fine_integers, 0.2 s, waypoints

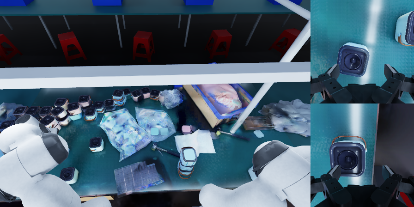R 193 -695 113, 2 -1 -100, -100 -1 -2, 80. L 415 642 140, 0 0 -100, -99 -14 0, 85. Camera -61 11 1114, 65 -4 -76, -5 -100 1
19272,-69484,11335,-22261,22039,-298,7958,41537,64236,14030,23675,-20648,-20,8495

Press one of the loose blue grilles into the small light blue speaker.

17975,-67758,12069,-22218,22221,22,7978,41530,64227,14019,23684,-20664,-21,8494
